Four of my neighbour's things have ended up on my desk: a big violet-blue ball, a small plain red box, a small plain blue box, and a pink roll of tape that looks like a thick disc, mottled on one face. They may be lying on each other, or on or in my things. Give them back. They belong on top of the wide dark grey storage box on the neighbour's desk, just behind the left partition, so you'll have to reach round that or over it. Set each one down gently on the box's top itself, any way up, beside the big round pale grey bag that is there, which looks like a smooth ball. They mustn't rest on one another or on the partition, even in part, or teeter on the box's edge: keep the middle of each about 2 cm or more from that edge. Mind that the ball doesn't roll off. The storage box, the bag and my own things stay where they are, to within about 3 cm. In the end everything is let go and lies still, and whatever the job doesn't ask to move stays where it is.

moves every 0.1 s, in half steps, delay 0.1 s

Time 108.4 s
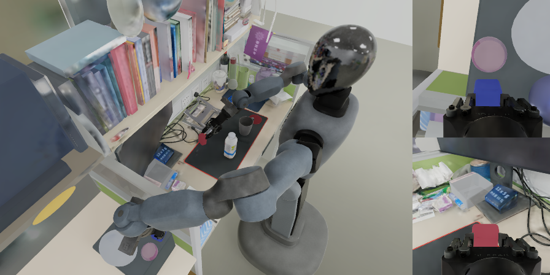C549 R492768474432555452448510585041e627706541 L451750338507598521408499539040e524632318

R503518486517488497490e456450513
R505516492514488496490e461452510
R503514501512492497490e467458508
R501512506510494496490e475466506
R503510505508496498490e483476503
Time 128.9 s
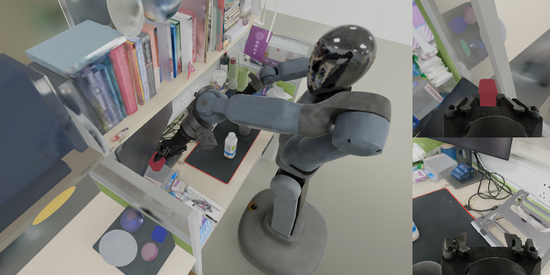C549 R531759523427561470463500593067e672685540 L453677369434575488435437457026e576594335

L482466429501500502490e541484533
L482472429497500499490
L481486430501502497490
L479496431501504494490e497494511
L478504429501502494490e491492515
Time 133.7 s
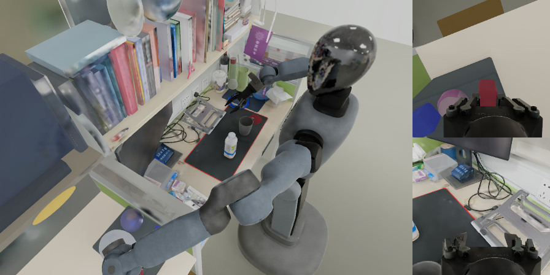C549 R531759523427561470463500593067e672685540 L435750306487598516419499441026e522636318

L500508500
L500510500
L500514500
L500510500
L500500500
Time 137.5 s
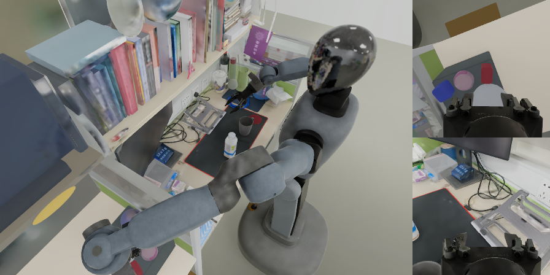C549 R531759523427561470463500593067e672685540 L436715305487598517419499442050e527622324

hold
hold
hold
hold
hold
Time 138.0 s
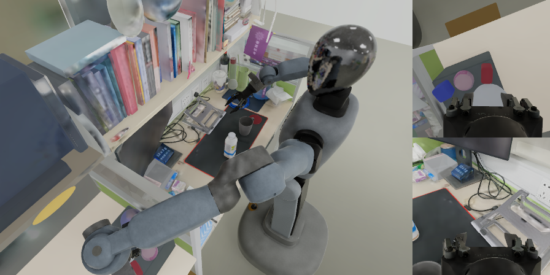C549 R531759523427561470463500593067e672685540 L436715305487598517419499442050e527622324

done
